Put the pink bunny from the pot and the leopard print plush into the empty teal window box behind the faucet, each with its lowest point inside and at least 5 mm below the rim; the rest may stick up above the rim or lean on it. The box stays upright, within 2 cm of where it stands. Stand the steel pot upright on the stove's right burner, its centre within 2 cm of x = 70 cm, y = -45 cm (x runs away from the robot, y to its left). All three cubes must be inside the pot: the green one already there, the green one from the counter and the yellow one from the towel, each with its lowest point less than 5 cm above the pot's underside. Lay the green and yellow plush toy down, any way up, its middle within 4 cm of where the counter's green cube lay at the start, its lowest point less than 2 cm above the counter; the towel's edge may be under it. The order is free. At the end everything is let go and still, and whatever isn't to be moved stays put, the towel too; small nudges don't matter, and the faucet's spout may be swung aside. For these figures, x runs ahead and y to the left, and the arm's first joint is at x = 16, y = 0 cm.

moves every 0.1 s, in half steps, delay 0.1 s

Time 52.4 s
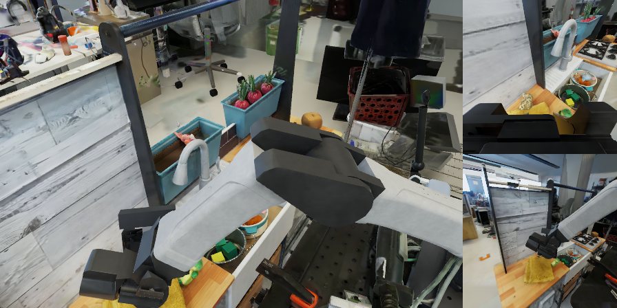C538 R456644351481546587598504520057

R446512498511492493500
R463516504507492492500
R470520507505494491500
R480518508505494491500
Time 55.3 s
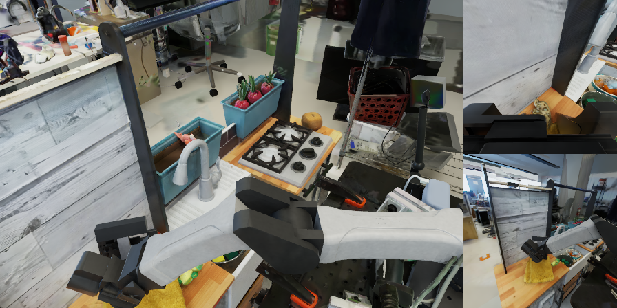C538 R443661364478541588597498525065

R499502508
R500502506
R500502506
R501502504
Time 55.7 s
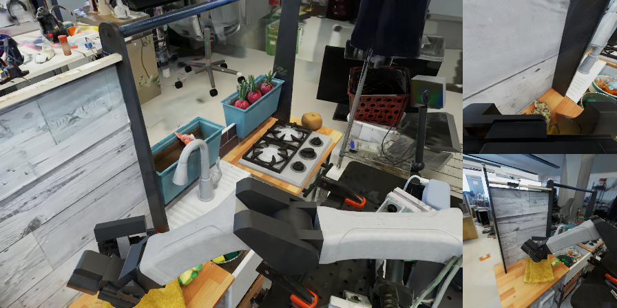C538 R443661364478542588597498525065

R501502504
R501502504
R501502504
hold
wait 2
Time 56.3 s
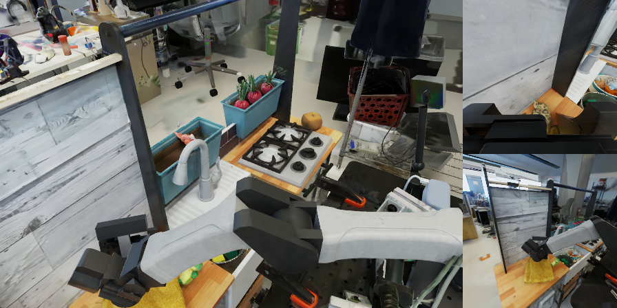C538 R443661365478542588597498524065

hold
hold
R498498499499500502460
R499498497500500500460
R501500498500500500460
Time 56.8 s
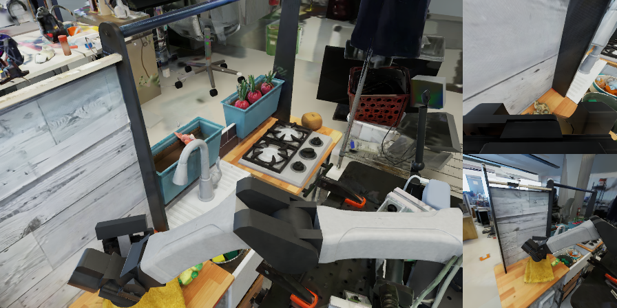C538 R442661365478542588597499524030

R501500498500500500471
R503500499498500499472
R503500499498500499472
R503500499500500500472
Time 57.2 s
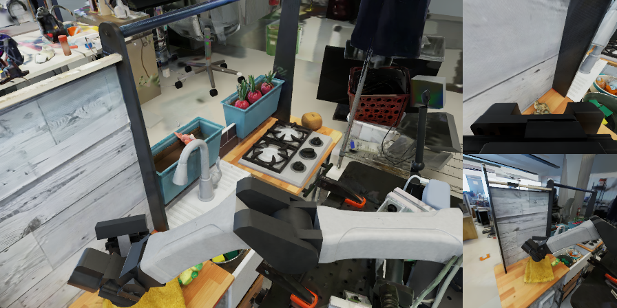C538 R442661365478542588597499525028

R489456501500500506490
R474410502500500513490
R481400500501500509490
R487398500501500509490
